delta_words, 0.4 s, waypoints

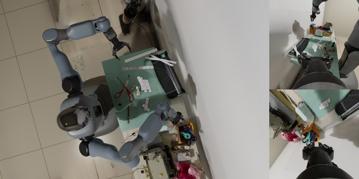R 314 1725 -190, 55 76 -35, 43 11 90, 21. L -95 1793 288, 48 58 -66, -81 0 -59, 100. Camera 1987, -2 100 2, 100 2 0

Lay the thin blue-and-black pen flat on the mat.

R right 29 down 63 near 27 tipnear 7 ccw 8 tipright 6 open 1 L right 0 open 1
